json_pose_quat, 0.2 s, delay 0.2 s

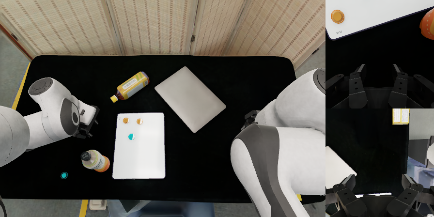R 325 -247 297, -1 1 -100, -100 1 1, 85. L 439 308 68, -4 -9 -99, -96 27 1, 47. Camera 183 -19 852, 41 3 -91, 3 -100 -2
{"right": {"position": [0.325, -0.247, 0.297], "rotation": [0.000, -0.704, 0.710, 0.007], "gripper": 0.085}, "left": {"position": [0.439, 0.308, 0.068], "rotation": [0.045, 0.606, -0.794, 0.025], "gripper": 0.047}}

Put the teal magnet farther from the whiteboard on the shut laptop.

{"left": {"position": [0.392, 0.371, 0.068], "rotation": [0.023, 0.600, -0.800, 0.014]}}
